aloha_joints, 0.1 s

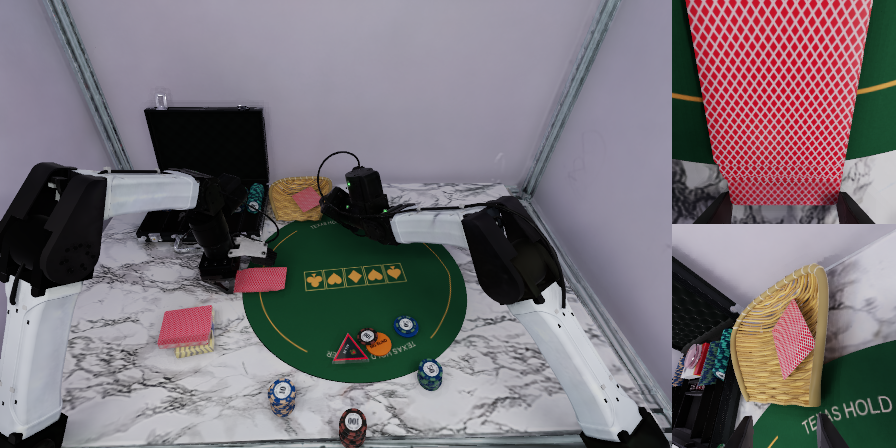R joints 37 146 111 10 3 49, 565 7 78, 77 50 -40, 12 -72 -68, 35. L joints -23 125 94 -57 6 65, 382 220 11, 1 -10 -100, -100 -3 0, 61. Camera -160 -6 637, 76 0 -65, 0 -100 1
[-0.409, 2.189, 1.638, -0.987, 0.101, 1.141, 0.65, 0.641, 2.545, 1.946, 0.183, 0.059, 0.862, 0.37]

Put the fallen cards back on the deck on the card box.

[-0.371, 2.167, 1.607, -0.998, 0.072, 1.184, 0.62, 0.641, 2.545, 1.946, 0.183, 0.059, 0.862, 0.38]
